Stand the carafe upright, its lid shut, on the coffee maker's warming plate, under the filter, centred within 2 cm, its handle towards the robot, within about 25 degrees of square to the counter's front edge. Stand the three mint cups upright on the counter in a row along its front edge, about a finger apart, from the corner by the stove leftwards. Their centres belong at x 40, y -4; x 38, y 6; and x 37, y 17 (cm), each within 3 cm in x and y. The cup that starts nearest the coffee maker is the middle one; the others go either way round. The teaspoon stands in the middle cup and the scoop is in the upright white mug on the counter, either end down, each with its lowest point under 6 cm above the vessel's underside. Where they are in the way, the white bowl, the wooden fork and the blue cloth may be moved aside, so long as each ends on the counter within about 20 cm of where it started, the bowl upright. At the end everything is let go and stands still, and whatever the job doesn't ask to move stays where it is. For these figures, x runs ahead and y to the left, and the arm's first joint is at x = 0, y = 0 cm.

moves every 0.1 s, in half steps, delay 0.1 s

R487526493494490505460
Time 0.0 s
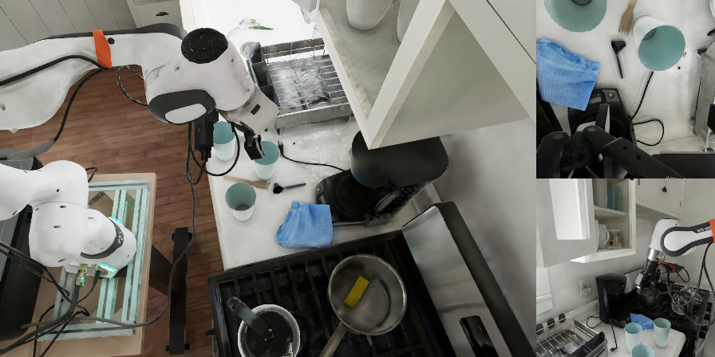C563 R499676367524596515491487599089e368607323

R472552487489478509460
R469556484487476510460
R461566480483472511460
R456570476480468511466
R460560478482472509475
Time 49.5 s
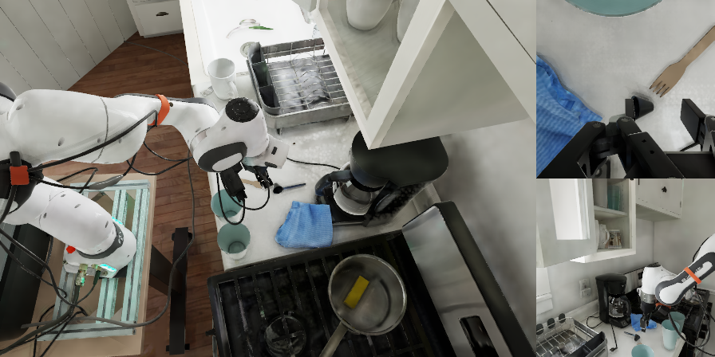C563 R500728364512599502457503590048e397608319

R542526520504514499500
R539522517504512499500
R534516517504508499500
R531512516503506500500
R526508517
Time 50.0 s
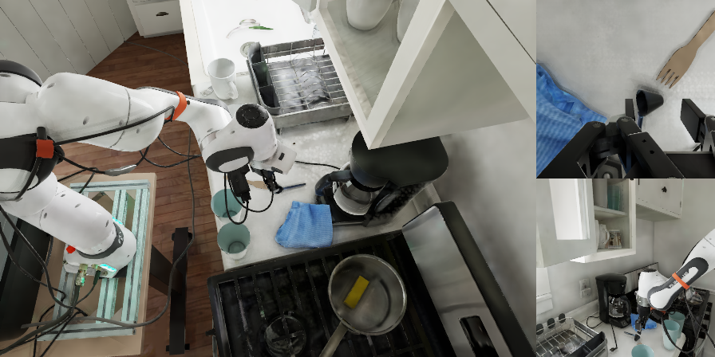C563 R506734365513599503467501594048e402609329

R525508516503504500500
R524508517
R522506515504502499500
R518502516
R514496514
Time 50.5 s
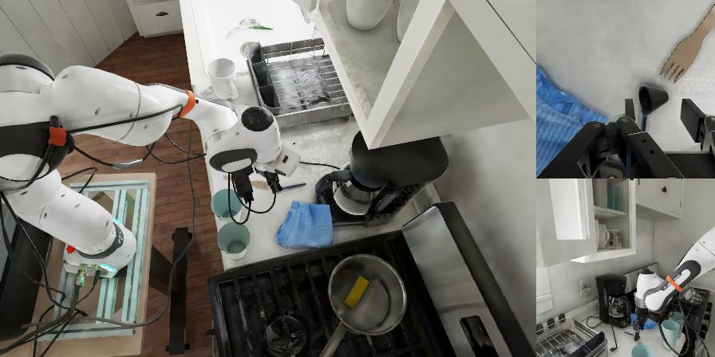C563 R508737366513599503470501596048e404610334

R511492514
R510490515
R508490514
R507492512
R503496508
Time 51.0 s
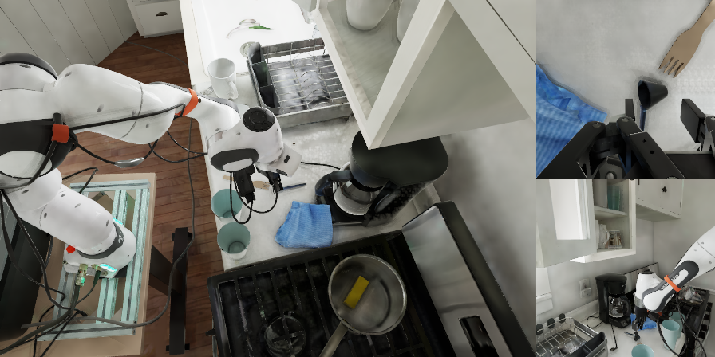C563 R510737367514599504470500595048e405610335

R500500503
R497502500
R496502498
R496500498
R496498498
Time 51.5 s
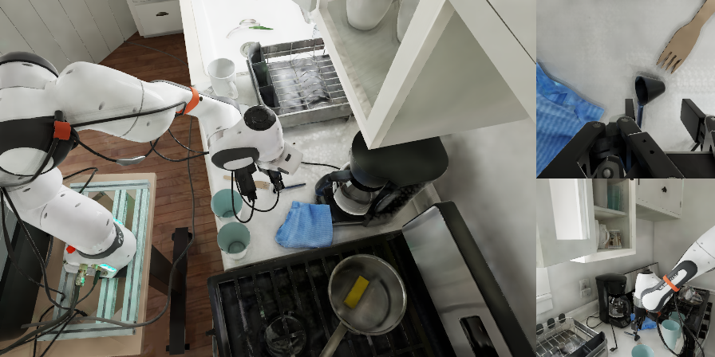C563 R511736367514599505469500595048e405611336

R496498501
R496498501
hold
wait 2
R501518502
R505536503500498500500
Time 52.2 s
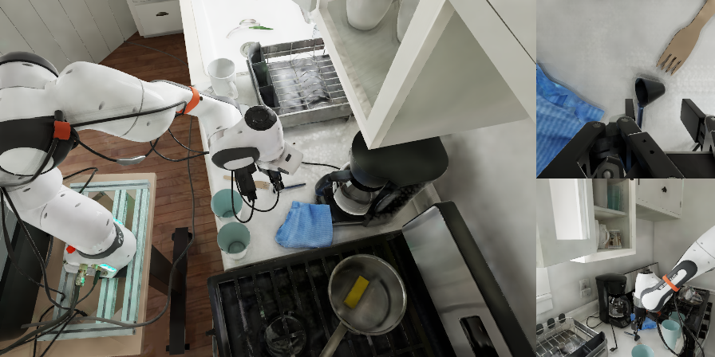C563 R510737367513599505470500595048e405611337

R505538503
R508546501
R516546500
R520542499498498494500
R520534497498498494500
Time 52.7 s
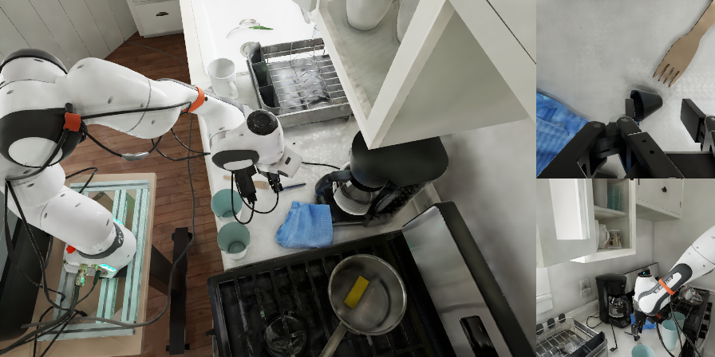C563 R509743369510599505468498595048e407612341

R521530494498500494500
R519526495499500493500
R519526495499500493500
R519526495499500493500
R519528495499500493500
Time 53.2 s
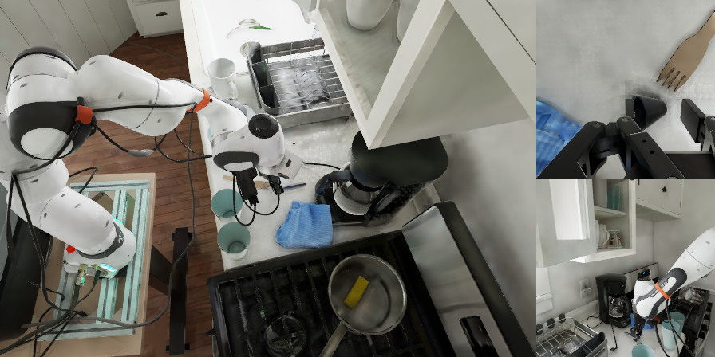C563 R509746369510599505468499595048e409614345

R519524495499500493500
R518520494499500493500
R516514495
R516510495
R515508496
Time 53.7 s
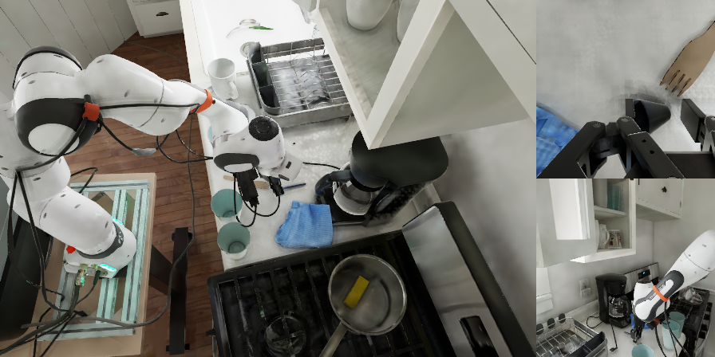C563 R510749369511599504468499595048e410615347

R515506496
R511506494
R506506495
R503504498
hold
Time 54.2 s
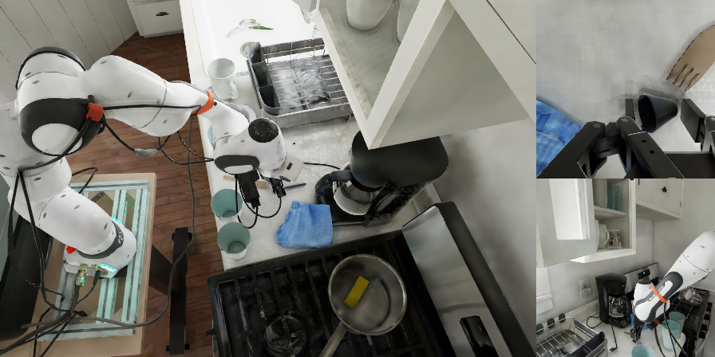C563 R512750368514599504468500595048e411615347

hold
hold
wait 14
R497498500501500502460
R497498500501500502460
R497498500501500502460
